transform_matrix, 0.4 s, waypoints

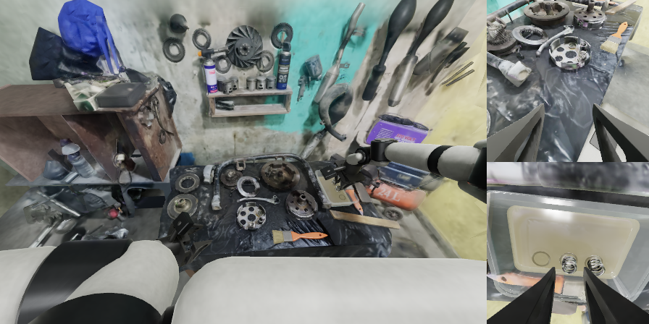R 533 -325 43, 0 1 -100, 98 21 0, 32. L 308 187 74, 51 -72 -47, -81 -58 0, 56. Base. Camera 64 63 634, 71 1 -70, 1 -100 0
right matrix: -0.207 0.978 0.001 0.533 0.978 0.207 0.014 -0.325 0.013 0.004 -1.000 0.043; gripper: 0.032
left matrix: 0.277 -0.813 0.512 0.308 -0.384 -0.582 -0.717 0.187 0.881 0.002 -0.473 0.074; gripper: 0.056
base: 0.000 0.000 0.000

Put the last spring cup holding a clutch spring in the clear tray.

right matrix: -0.359 0.933 -0.007 0.523 0.932 0.359 0.039 -0.300 0.039 0.007 -0.999 0.088
left matrix: 0.281 -0.814 0.509 0.309 -0.377 -0.581 -0.721 0.187 0.882 0.011 -0.470 0.074; gripper: 0.055
base: 0.000 0.000 0.001
